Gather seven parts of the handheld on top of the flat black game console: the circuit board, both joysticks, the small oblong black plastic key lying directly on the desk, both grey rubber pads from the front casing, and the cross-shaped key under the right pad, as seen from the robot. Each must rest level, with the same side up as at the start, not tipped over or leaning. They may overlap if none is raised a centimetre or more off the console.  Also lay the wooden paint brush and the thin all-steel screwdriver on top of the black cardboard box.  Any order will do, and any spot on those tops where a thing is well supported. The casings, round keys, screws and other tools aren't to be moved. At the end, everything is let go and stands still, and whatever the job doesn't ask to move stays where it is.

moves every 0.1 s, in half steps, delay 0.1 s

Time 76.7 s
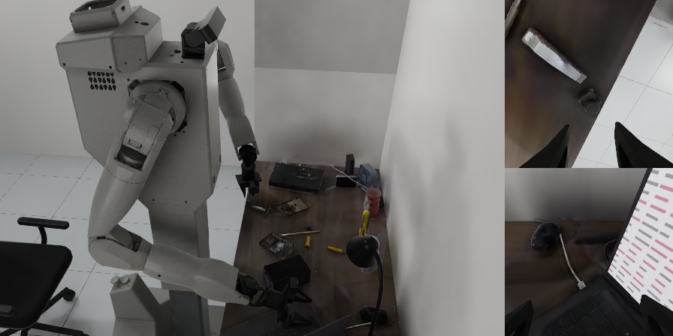C534 R545808491593535489489500401089e393752515 L494826663499600502403500477036e457685719 E500558

L498512498
L498510500
L498510500
L500510500
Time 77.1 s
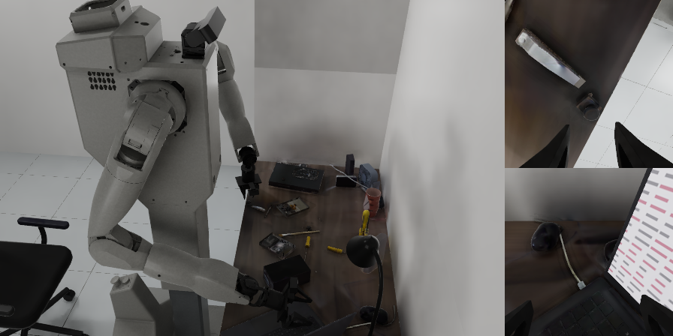C534 R545808491593535489489500401089e393752515 L494828663499600502403500476036e457687718 E500558

L498510500
L498510498500498500500
L498512500
L498510500
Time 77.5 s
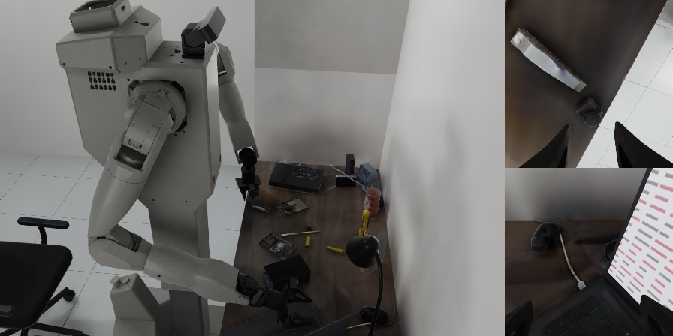C534 R545808491593535489489500401089e393752515 L494831663499600502403500476036e457689717 E500558

L498510498
L498512498
L498508498
L498506498
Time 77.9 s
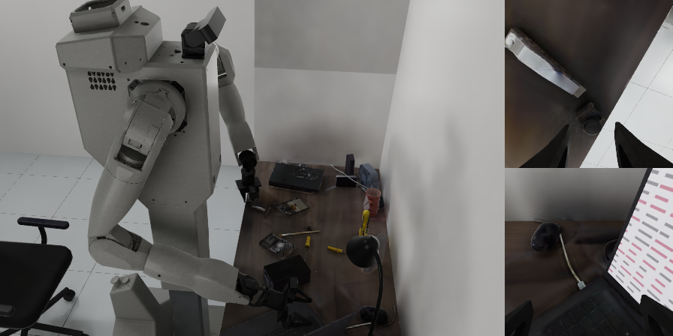C534 R545808491593535489489500401089e393752515 L494833663499600502403500475036e458691717 E500558

L500504500
hold
hold
L498500498500500500495
